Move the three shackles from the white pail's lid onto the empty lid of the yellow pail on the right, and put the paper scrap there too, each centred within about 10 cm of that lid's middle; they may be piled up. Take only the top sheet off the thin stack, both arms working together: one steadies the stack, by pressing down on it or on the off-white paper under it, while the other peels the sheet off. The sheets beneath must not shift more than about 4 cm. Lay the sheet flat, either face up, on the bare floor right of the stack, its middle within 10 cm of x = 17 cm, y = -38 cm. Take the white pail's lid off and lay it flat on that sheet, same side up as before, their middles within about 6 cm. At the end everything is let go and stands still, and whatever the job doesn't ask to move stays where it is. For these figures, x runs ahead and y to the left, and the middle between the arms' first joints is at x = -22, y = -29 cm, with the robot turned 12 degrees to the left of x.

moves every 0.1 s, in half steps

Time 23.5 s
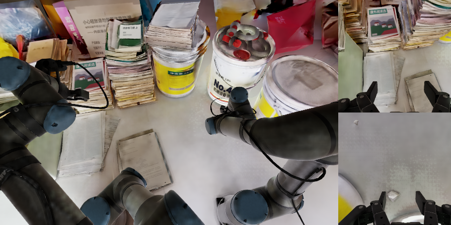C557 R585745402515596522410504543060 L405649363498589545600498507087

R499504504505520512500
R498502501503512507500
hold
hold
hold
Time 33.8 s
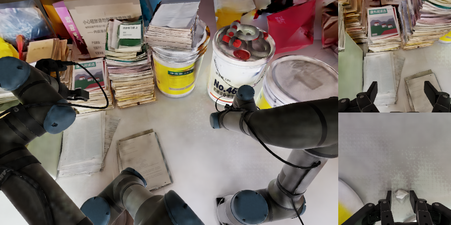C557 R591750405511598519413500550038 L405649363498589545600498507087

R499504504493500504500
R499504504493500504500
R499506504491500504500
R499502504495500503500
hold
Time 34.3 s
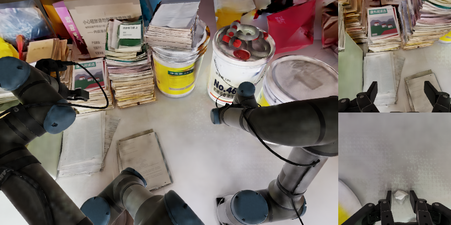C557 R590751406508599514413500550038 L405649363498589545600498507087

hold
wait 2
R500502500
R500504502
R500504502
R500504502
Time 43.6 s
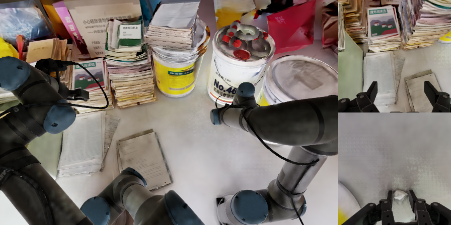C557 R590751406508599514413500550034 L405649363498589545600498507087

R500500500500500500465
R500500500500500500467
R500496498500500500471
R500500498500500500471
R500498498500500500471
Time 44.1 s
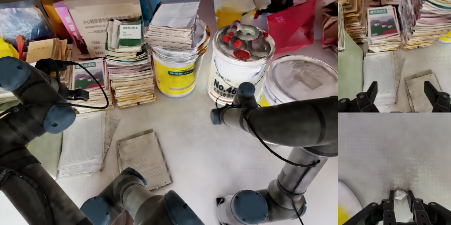C557 R590751406508599514413500550029 L405649363498589545600498507087

hold
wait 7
R483468494
R464438487
R443404482
R437396479
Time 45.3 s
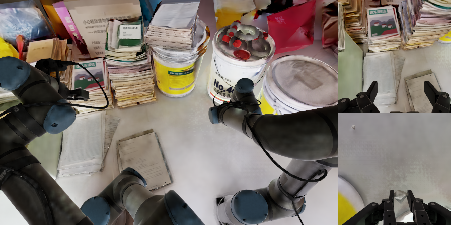C557 R584740403508599514413500550029 L405649363498589545600498507087

R435386478
R437382481500498500490
R444380485500492500490
R450376486500488500490
R465372490502480500490
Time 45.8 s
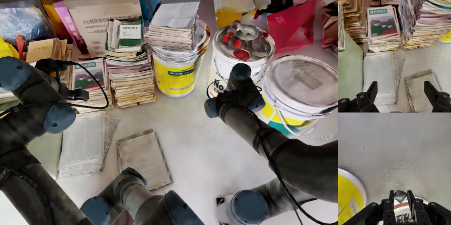C557 R571713398508599513411501545029 L405649363498589545600498507087

R473368492502476500490
R494372499502466500490
R505374503500460502490
R527390508500456502490
R535402510500456500490
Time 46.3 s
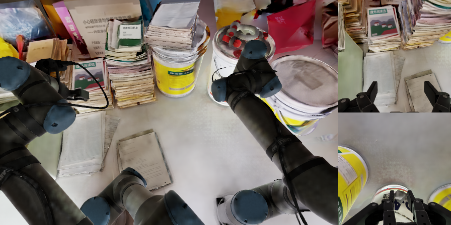C557 R572686399503599515402500518029 L405649363498589545600498507087

R542416512502456500490
R542418514502454500490
R544420515501454502490
R544422515500456500490
R546422513500456500490
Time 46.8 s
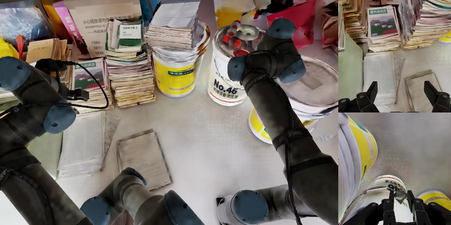C557 R582669402497599515402500482029 L405649363498589545600498507087

R546422515500456500490
R546420513500456500490
R544420515500456500490
R544422513500456500490
R542426514500456500490
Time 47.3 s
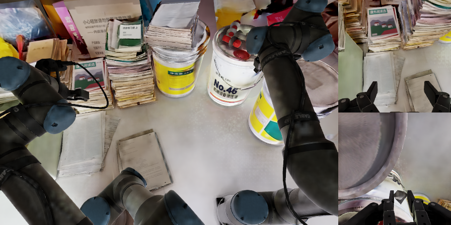C557 R593651405492599513414500449029 L405649363498589545600498507087

R540426512500474500490
R535426508502490500490
R521452505
R508478502
hold
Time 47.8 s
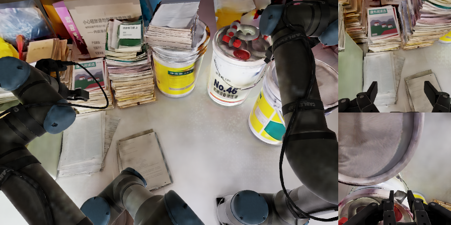C557 R598641406491599513418500443029 L405649363498589545600498507087

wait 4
R506502499500496500490
R522512501498488500490
R545528502498478500490
R565542503498470500490
R580550501500464500490
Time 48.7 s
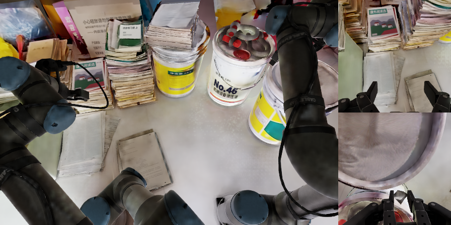C557 R607645407489599511427500431029 L405649363498589545600498507087

R587558496498460500490
R588558494500462500490
R580554492500466502490
R566544491501472502490
R541530491500480502490
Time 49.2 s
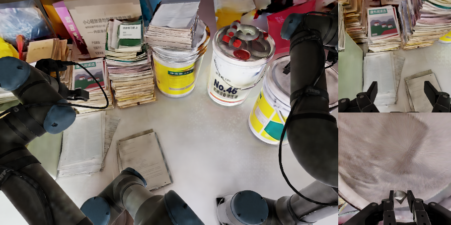C557 R624656405486599508448500414029 L405649363498589545600498507087

R517514496500492500490
R504508499
hold
hold
hold
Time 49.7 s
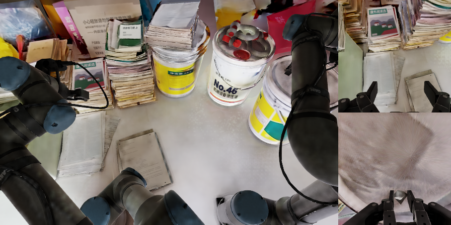C557 R625657405486599508450500413029 L405649363498589545600498507087

R500502500500500500514
R500502500500500500513
R500502500500500500513
R500502498500500500506
hold
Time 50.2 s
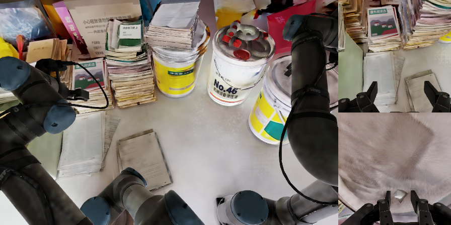C557 R625657405486599508450500413042 L405649363498589545600498507087

hold
hold
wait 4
R500468500
R500436500
R493406511500496498500
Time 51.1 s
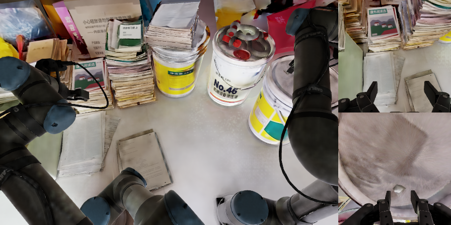C557 R625650405486599508450500413042 L405649363498589545600498507087

R485404521500492498500
R469416542503486495500
R461428552503482495500
R470462540503486497500
R486484517500494498500
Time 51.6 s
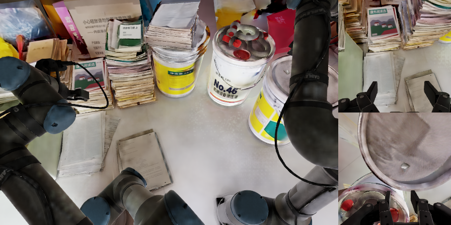C557 R620634413488599508459503409042 L405649363498589545600498507087

hold
hold
hold
hold
R499500504500496500500
R494500517503488497500
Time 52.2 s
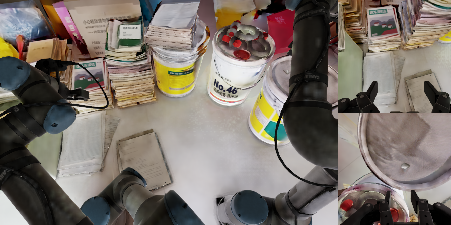C557 R619635413489599508460503408042 L405649363498589545600498507087

R485502538506474493500
R476502558507462487500
R468502575508450483500
R458502589511440480500
R448502599512432476500
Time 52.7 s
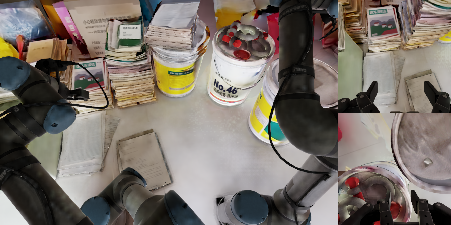C557 R612635428496599512496512401042 L405649363498589545600498507087

R440504605512426474500
R431504609511424472500
R423504609510422474500
R415504607511424472500
R412504602509426471500
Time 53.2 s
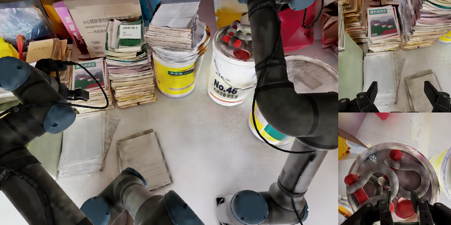C557 R595636452508597522555514418042 L405649363498589545600498507087

R410504594508430473500
R412502584506436475500
R422502570507446477500
R433500558505456481500
R449500541504466484500
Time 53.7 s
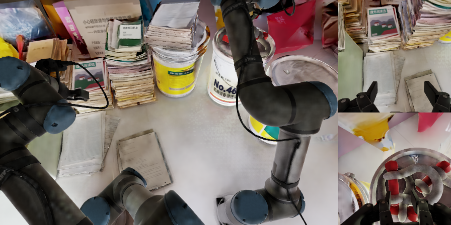C557 R578637468513594531587504451042 L405649363498589545600498507087

R467502527502478490500
R485502511501490496500
R497502503
hold
hold
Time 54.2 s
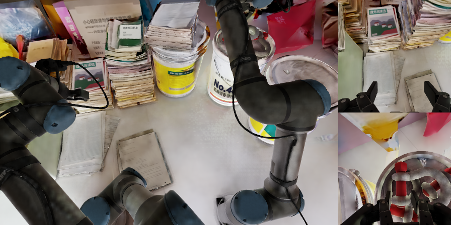C557 R575637471514593533590502457042 L405649363498589545600498507087

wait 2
R503512503
R505524503500502500500
R507530504
R507528504
R507528504
R507528504
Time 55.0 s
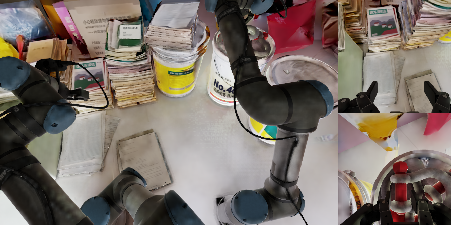C557 R576644472514594533590502457042 L405649363498589545600498507087

R505526503
R506528508
R504530509
R506530510
R503522507
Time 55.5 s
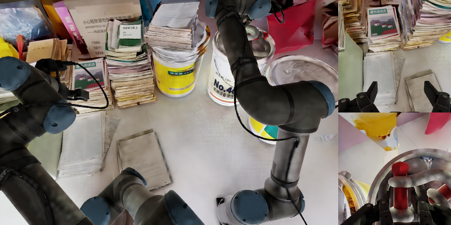C557 R577650474514593533590502457042 L405649363498589545600498507087

R503520505
R503520505
R503516505500502500460
R501508502500502500460
R500504500500502500461
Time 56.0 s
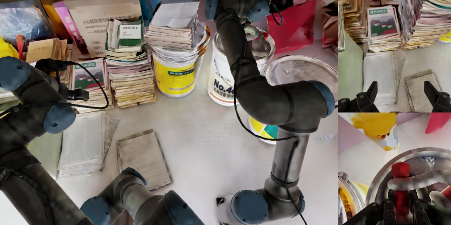C557 R578652475514593533590502456028 L405649363498589545600498507087

R500502498500500500473
R500502500500500500473
R500502500500500500472
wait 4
R500498500
R500494500501500502490
R500488500504500507490
R500482500505500512490
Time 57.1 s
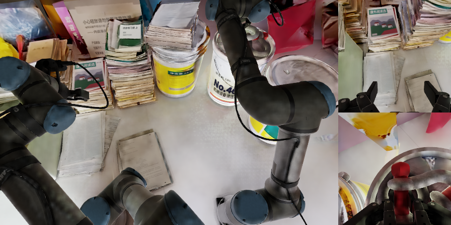C557 R577652475512593534590505456028 L405649363498589545600498507087

R498472500507500514490
R498466500508500516490
R498456501512500519490
R499450504514500520490
R498450501513500522490
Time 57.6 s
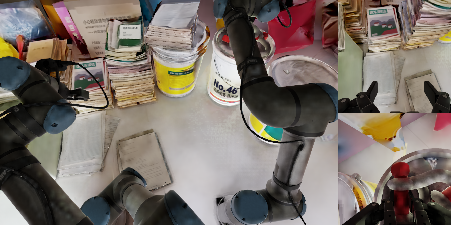C557 R577646475499592539588519457028 L405649363498589545600498507087

R498448501513500522490
R498444500515500524490
R498444501515500524490
R496442501516502526490
R496442501516502526490
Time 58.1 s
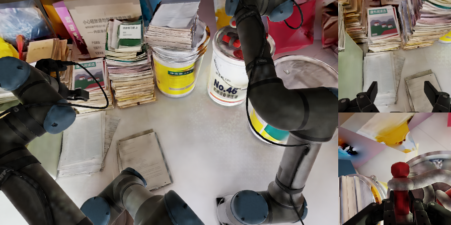C557 R576637475482586548582540459028 L405649363498589545600498507087

R498444500515500524490
R498448500513500522490
R498458500511500515490
R498462500509500513490
R499476498505500505490
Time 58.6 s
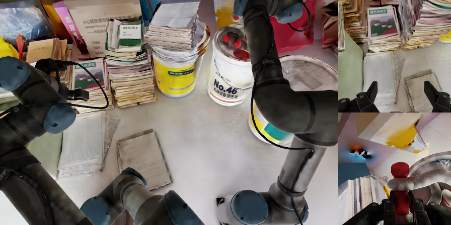C557 R576630476471579553576553462028 L405649363498589545600498507087

R499482498
R498486500
R498484500
R498484500
R498486500
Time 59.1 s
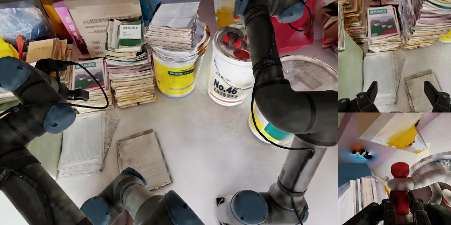C557 R576629475471579554575554462028 L405649363498589545600498507087

R498490500
R500494500
hold
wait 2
R503500497
R509500488498508501490
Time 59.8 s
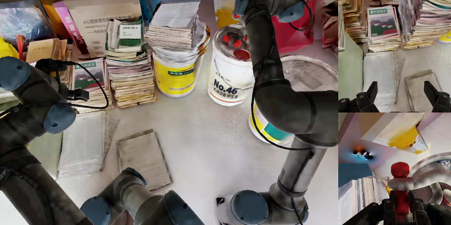C557 R576627475471578555575554462028 L405649363498589545600498507087

R522502475494516501490
R536510459487528501490
R546510445484534500490
R555514431482544500490
R565512419482550500490
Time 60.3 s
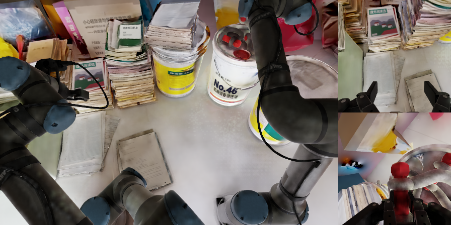C557 R585628464484583553562550440028 L405649363498589545600498507087

R572516406482556498490
R576514395484560498490
R583518384484564496490
R585518376488566497490
R589518369491568496490
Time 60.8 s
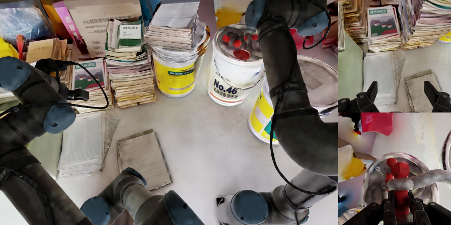C557 R603630439510589545526542413028 L405649363498589545600498507087

R590518365494568492490
R591518361496568491490
R586518362500566490490
R581518365505564489490
R578516371505560487490
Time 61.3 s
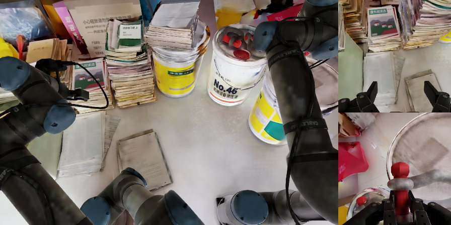C557 R623632408537587534481542411028 L405649363498589545600498507087

R572516379507556487490
R564514388509550488490
R557514400509542488490
R547514415507536487490
R539512431507528489490
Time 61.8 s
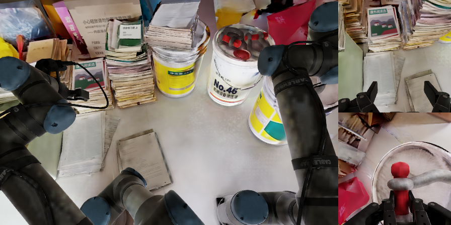C557 R636634385555580524456552427028 L405649363498589545600498507087

R529512449506522493490
R518508469503512495490
R509508488500506498490
R503508495
R502508499
